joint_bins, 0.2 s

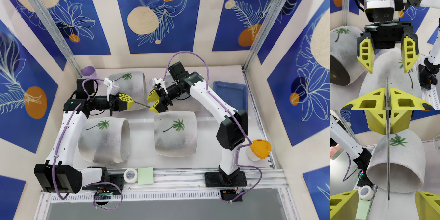R joints 32 109 104 -57 -69 -38, 274 49 305, -34 89 -31, 91 24 -33, 58. L joints -3 73 71 -44 72 28, 269 127 342, 16 -96 -23, -92 -23 31, 3. Camera -153 -22 988, 50 1 -86, -2 -100 -2

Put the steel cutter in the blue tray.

132 126 122 142 130 137 143 128 128 128 128 128 128 0
